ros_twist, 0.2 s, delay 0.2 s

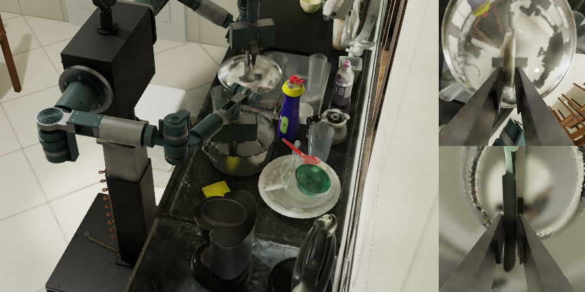R 456 -18 60, -3 8 -100, 95 31 0, 13. L 435 296 206, 0 0 -100, -88 -47 0, 13. Base. Head 0 52. Camera 823 -1440 1510, -20 69 -70, 96 28 0

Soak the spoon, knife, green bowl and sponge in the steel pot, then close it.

right_twist: {linear: {x: 0.001, y: -0.002, z: -0.019}, angular: {x: -0.01, y: 0.00, z: -0.01}}
right_gripper: {position: 0.000}
left_twist: {linear: {x: 0.000, y: 0.000, z: 0.000}, angular: {x: 0.00, y: 0.00, z: 0.00}}
left_gripper: {position: 0.000}
cmd_vel: {linear: {x: 0.000, y: 0.000}, angular: {z: 0.00}}
head: {pan: 0.00, tilt: 0.00}
